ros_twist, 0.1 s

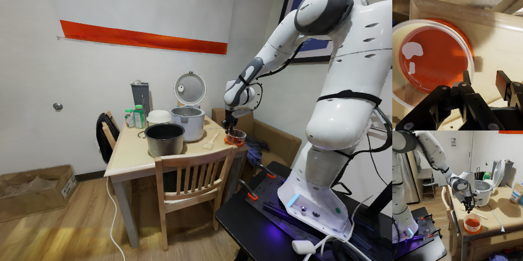R 475 -158 106, -2 -9 -100, 17 98 -9, 38. Camera 16 574 481, 67 -61 -42, -65 -76 5

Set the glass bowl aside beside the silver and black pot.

twist: {linear: {x: 0.000, y: 0.000, z: 0.000}, angular: {x: 0.00, y: 0.00, z: 0.00}}
gripper: {position: 0.038}
